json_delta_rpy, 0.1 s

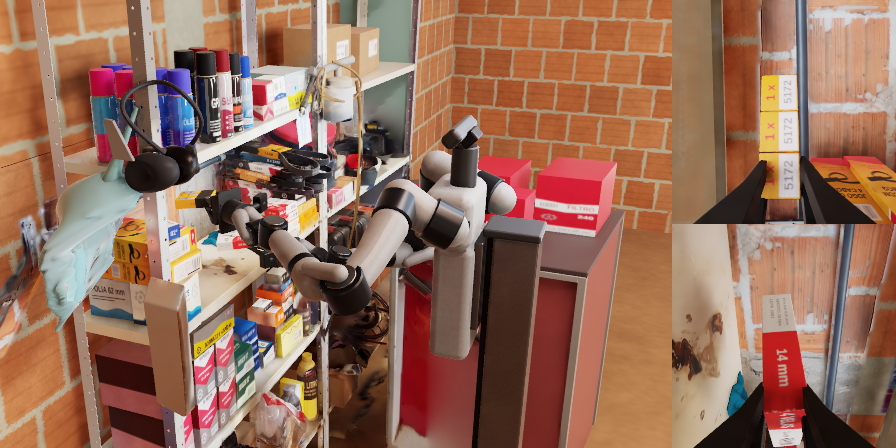R 593 -15 103, 100 4 -2, 2 1 100, 21. L 621 135 258, 91 -42 -1, -1 0 -100, 20. Base. Camera -296 1605 825, 35 -87 -34, -93 -37 0

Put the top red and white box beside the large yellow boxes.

{"right": {"position": {"x": -0.6, "y": 23.0, "z": -11.9}, "rotation": {"roll": 0.0, "pitch": -0.1, "yaw": 3.1}, "grip": 0.11}, "left": {"grip": 0.09}}
